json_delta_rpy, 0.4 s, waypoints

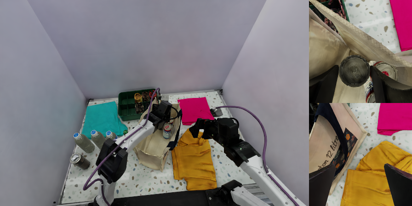R 300 -197 231, 83 28 -48, 14 -94 -32, 85. L 450 -20 157, 77 -16 -61, -21 -98 -1, 56. Camera -42 51 901, 62 -4 -78, -9 -100 -2

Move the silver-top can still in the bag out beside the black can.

{"right": {"position": {"x": 0.2, "y": -0.3, "z": 0.2}, "rotation": {"roll": -0.1, "pitch": -0.1, "yaw": 0.0}}, "left": {"position": {"x": -6.0, "y": 0.7, "z": 93.4}, "rotation": {"roll": -2.6, "pitch": -3.4, "yaw": 0.1}, "grip": 0.19}}
